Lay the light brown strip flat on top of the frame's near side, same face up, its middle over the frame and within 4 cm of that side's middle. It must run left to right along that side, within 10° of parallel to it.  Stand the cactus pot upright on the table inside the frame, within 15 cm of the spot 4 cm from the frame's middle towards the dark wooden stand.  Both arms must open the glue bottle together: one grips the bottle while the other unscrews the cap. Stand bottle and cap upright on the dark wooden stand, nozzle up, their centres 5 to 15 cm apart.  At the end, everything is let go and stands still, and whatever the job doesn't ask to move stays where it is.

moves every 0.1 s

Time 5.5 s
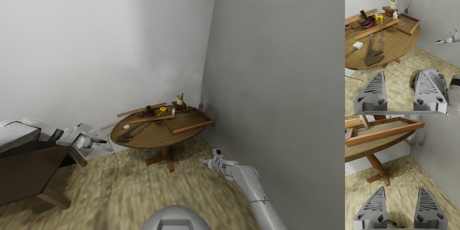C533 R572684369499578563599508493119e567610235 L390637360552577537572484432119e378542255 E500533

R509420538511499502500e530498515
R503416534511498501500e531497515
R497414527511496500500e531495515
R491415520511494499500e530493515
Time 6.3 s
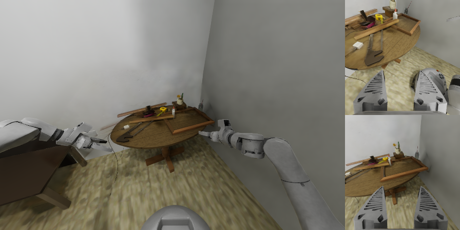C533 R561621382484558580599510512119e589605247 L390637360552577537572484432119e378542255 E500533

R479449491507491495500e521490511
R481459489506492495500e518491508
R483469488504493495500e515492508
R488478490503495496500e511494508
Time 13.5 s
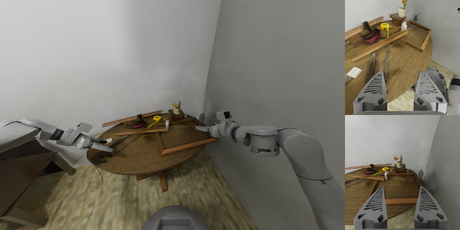C533 R550602371479553582597501525119e595599246 L388635355552577537571484432119e376540251 E500533

B518487504
B518487503
B518487503
B518487503
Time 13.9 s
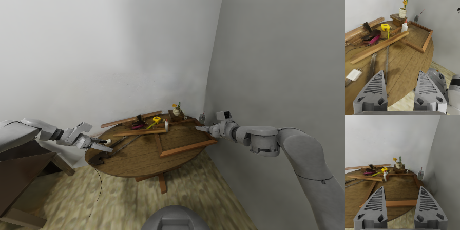C533 R553606378478553582597501525119e597603252 L391639362552577537572484432119e379545257 E500533

B518487503
B518487503
B518487503
B518487503
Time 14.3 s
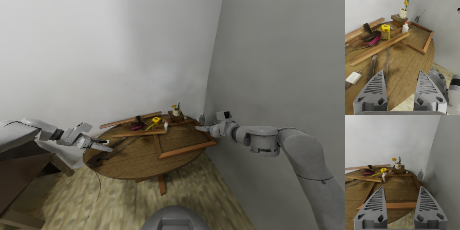C532 R555603374478553582597501526119e600600248 L393635356552577537572484432119e381541252 E500533

B518487503
B518487503
B519487503
B519486503
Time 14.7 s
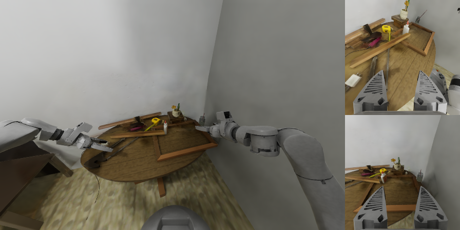C533 R551604375479553582597501525119e596601249 L389637359552577537572484432119e377543254 E500533

B519486503
B518486503
B518487504
B518487503
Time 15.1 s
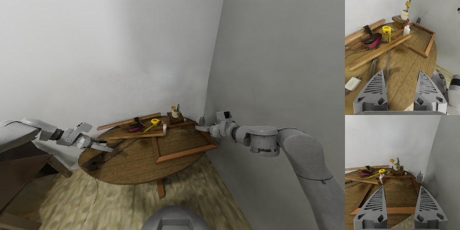C533 R555604381479553582597501525119e599601255 L393637364552577537572484432119e381542260 E500533

B518487503
B518487503
B518487503
B518487504
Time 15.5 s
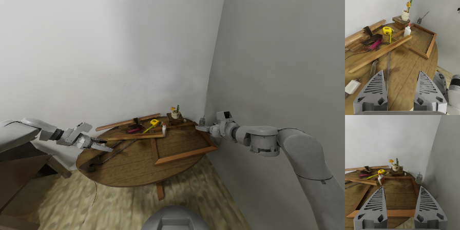C533 R554599379478553582597501525119e599597253 L392632362552577537572484432119e380538257 E500533

B518487503
B518487503
B518486503
B518486503
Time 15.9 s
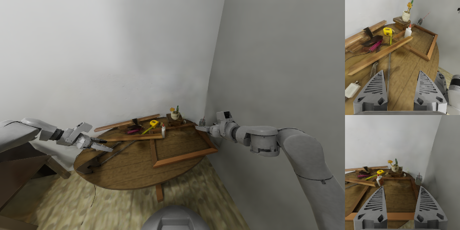C533 R551599378478553582597501525119e596597252 L389632361552577537572484432119e377538256 E500533

B518486503
B518487503
B518487503
B518487504
